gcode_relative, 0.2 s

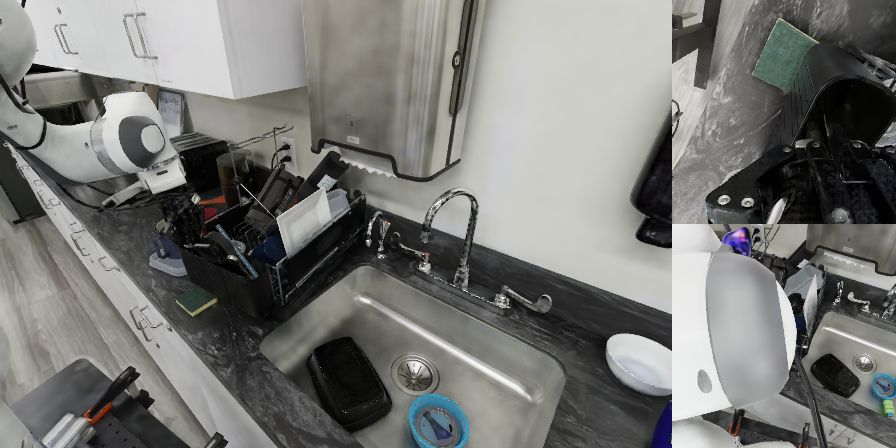R 441 168 304, 5 -15 -99, 95 32 0, 13. Camera 71 -458 740, 73 46 -51, 52 -85 -3

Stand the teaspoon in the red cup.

G91 G1 X0.3 Y-0.6 Z-4.7 A0.0 B0.0 C0.0 S14.4
